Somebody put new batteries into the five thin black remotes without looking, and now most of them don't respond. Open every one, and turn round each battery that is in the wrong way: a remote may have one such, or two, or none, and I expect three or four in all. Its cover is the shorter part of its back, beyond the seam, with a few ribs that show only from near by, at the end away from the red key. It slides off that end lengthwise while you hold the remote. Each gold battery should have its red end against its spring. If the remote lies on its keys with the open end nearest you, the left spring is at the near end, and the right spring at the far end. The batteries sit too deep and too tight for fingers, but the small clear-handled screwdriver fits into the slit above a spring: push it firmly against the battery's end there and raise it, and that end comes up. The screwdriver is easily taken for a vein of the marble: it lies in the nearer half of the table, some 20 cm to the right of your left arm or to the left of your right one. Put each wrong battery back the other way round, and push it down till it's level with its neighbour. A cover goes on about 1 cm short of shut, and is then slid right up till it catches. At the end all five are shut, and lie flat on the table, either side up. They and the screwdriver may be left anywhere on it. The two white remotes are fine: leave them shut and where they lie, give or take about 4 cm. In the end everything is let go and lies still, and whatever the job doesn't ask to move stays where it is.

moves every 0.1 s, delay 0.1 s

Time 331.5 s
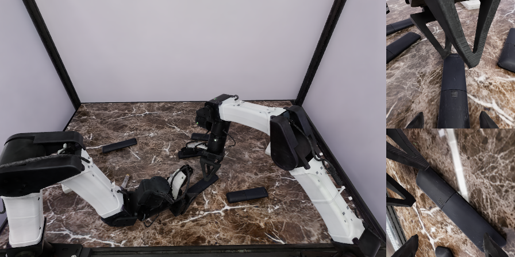C542 R511657359475583450509554584066 L498659351567545559566500425058

R489479507517460564500 L506509504
R489477508520463564500 L505503504
R493480507522468561500 L506499504
R494481509524472559500 L506498503
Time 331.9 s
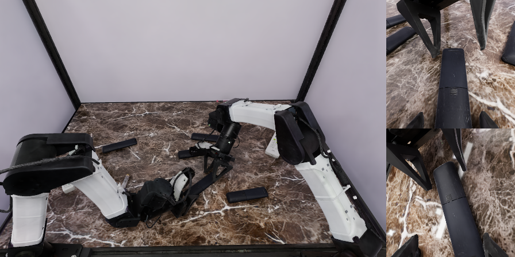C542 R512657361455571446457536583066 L498661351567546558565501424058

R498491510520481547500 L506498503
R501499512515489536500 L506499503
R500504510509495525500 L505499503
R497508507505498518500 L502501502
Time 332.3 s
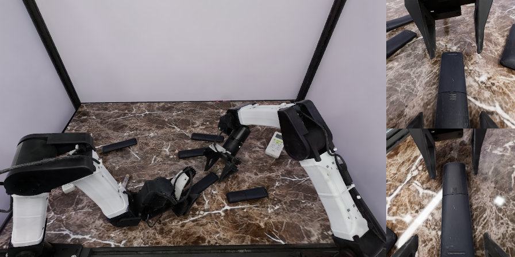C542 R515660364443563447437508577066 L499660351568545558565501424058

R495509502501499513500
R495512497498500510500
R496509496497501508500
R496504496497502508500
